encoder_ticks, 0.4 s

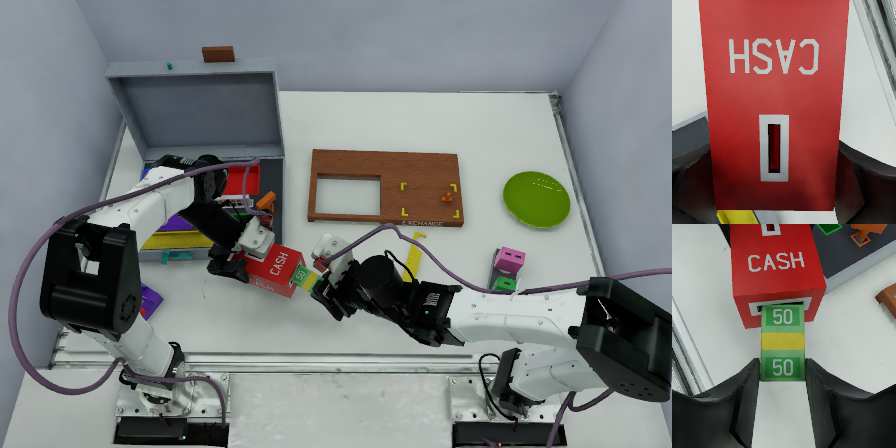R joints 66 76 32 18 7 1, 171 35 146, 46 78 -43, 87 -50 3, 35. L joints -12 94 63 -67 43 103, 230 165 118, -25 -64 -72, -93 36 0, 72. Camera -166 6 976, 49 0 -87, 1 -100 0
2801,2913,2416,2256,2122,2057,35,1913,3113,2759,1280,2539,3218,72

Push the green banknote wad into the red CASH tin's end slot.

2826,2924,2446,2211,2144,2084,22,1913,3113,2757,1281,2538,3218,59
